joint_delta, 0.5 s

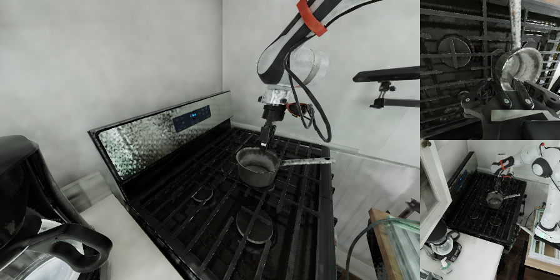R joints -7 11 -24 -126 21 127 -43, 467 -215 150, 0 27 -96, 2 96 27, 39. Camera 366 275 444, 53 -70 -48, -81 -59 -4

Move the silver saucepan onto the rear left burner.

R500517507491520525487461
